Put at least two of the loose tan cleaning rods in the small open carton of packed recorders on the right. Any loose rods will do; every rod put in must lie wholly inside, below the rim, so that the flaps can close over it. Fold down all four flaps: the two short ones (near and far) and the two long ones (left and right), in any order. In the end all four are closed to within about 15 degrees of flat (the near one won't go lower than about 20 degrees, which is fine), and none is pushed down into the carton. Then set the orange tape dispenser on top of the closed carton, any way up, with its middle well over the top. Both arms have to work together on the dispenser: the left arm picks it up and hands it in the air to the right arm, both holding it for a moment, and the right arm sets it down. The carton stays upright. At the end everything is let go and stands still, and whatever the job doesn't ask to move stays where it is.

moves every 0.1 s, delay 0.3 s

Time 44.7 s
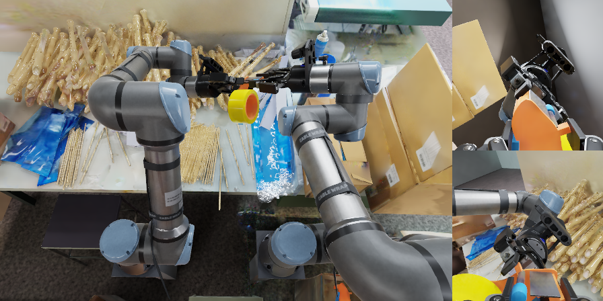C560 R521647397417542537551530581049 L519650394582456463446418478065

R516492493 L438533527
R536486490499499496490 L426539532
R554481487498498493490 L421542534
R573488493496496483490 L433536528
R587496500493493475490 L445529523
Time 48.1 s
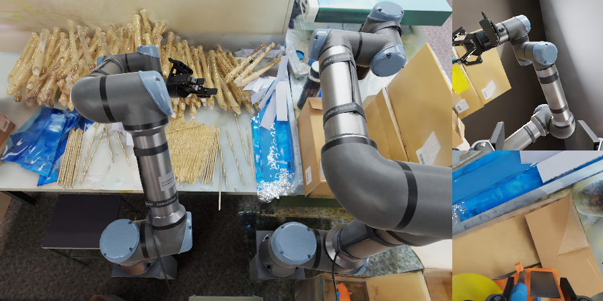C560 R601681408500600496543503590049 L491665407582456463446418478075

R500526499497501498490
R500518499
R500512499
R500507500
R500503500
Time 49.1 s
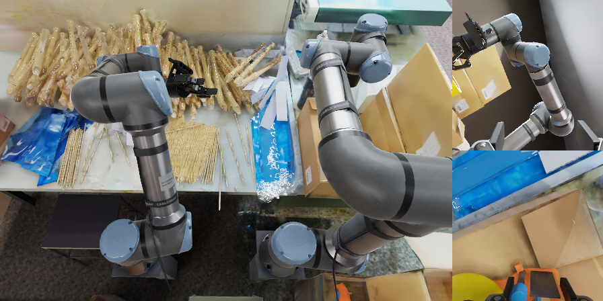C560 R601691408503600491545507589049 L491665407582456463446418478075

R500500500500500500517
R500490501500500500517
R499480502
R498459504
R498440506
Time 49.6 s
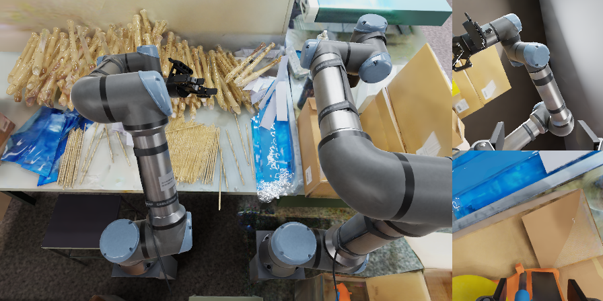C560 R601691408503600491545507589065 L491665407582456463446418478075

R497427507
R497419507
R497429506
R498442505
R499461503
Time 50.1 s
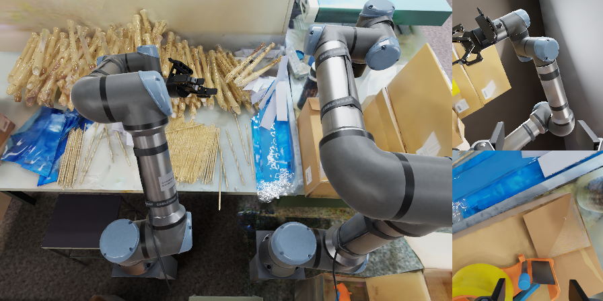C560 R601679409503600491545507589066 L491665407582456463446418478075

R499477502
R499487501
R500494501
R500497501
hold
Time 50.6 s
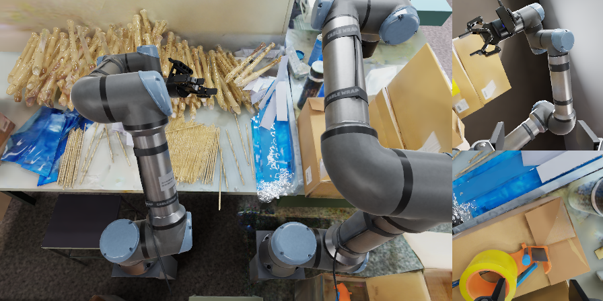C560 R600663410503600491545507589066 L491665407582456463446418478075

hold
hold
hold
hold
hold
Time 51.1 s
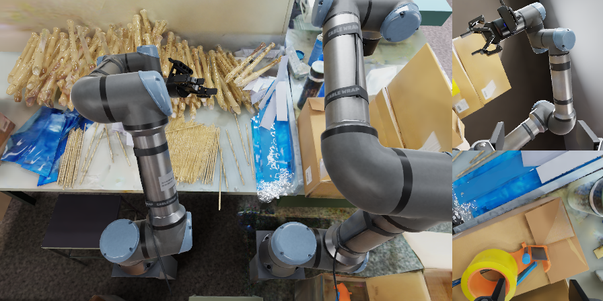C560 R600662410503600491545507589066 L491665407582456463446418478075

hold
hold
hold
hold
hold
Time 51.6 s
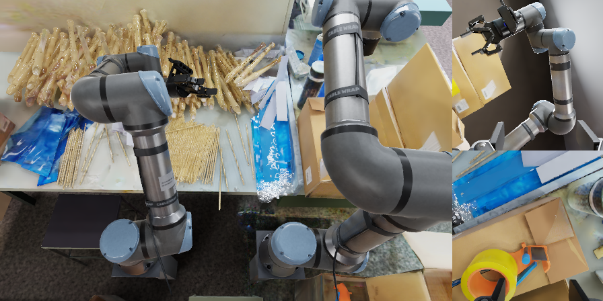C560 R600662410503600491545507589066 L491665407582456463446418478075

hold
hold
hold
hold
hold
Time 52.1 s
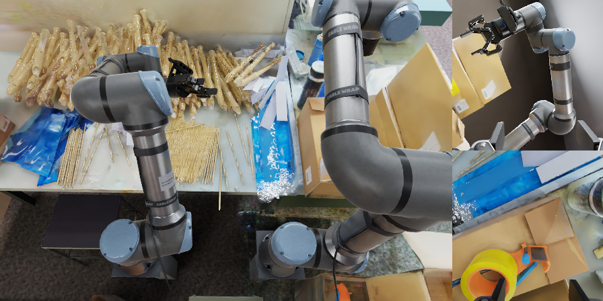C560 R600662410503600491545507589066 L491665407582456463446418478075

done
